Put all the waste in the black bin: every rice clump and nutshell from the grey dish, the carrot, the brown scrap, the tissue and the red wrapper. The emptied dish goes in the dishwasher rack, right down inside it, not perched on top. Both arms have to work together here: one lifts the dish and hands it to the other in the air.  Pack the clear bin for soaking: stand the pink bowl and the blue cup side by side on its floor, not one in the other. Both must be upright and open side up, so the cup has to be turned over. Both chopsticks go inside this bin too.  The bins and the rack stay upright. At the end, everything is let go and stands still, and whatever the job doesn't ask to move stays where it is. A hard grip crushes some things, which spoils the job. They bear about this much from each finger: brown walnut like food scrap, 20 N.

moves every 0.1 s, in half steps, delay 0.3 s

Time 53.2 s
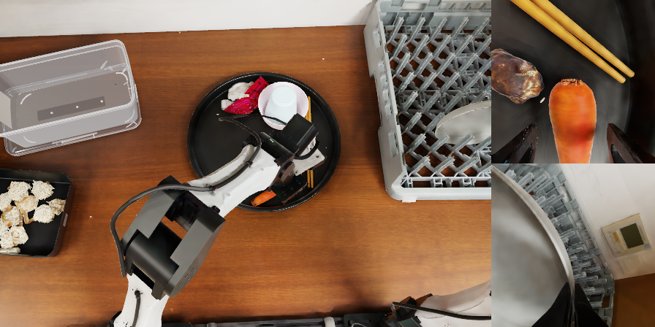C568 R636674351485531594546418534003 L522718326522596515557500418054

R500504502 L498502498
L498502498
L498504498
L498504498
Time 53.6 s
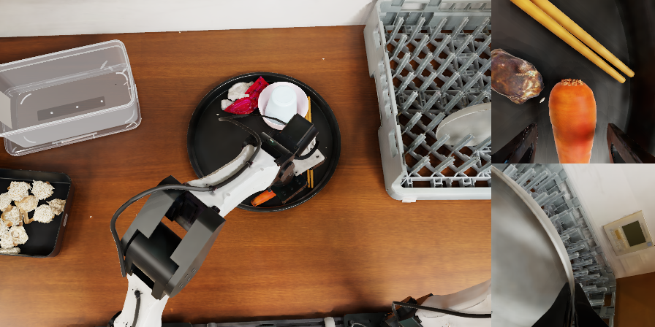C568 R637676351485531594547419535003 L522718326522596515557500418054

L498504498
L498504498
L498504498
L498502498
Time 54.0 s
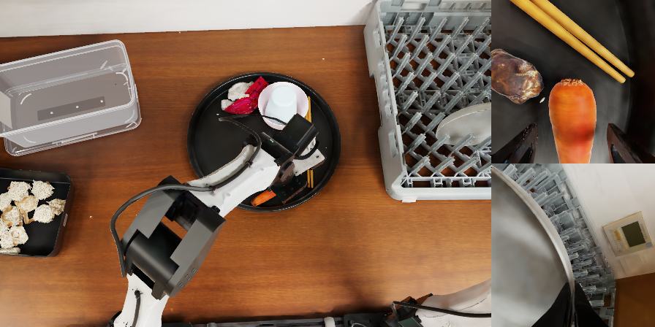C568 R637676351484530594546418534003 L522718326522596515557500418054

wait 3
R500502498500500500538 L498500498498500502495
R498502498500500500538 L500500498498500502495
R498504498500502500521 L500500500500500502490
R498504498 L500498500500500500490
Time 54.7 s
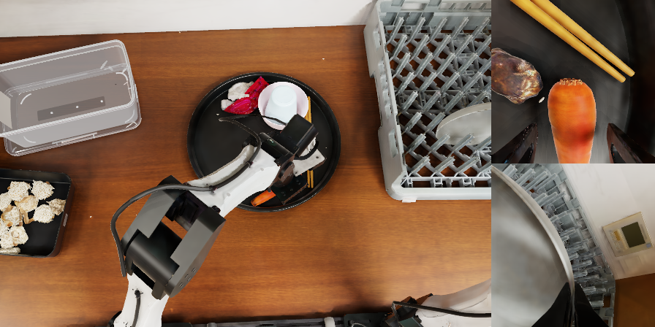C568 R637676351484530594546418534018 L522718326522597514556500417053

R498508498 L500496500500500500490
R498510496 L500496500500500500490
R498510496 L500496500500500500490
R498510496 L500496500500500500490
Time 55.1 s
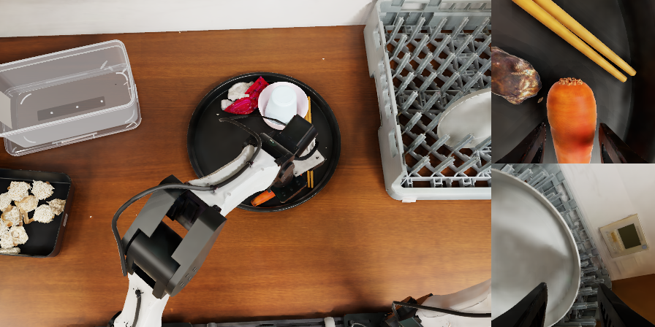C568 R637675351484529594544417533039 L522719326521597514556499417039

R498510496 L500496500500500500490
R498510496 L500496500500500500490
R498510496 L500496500500500500495
R498510496 L500496500500500500495
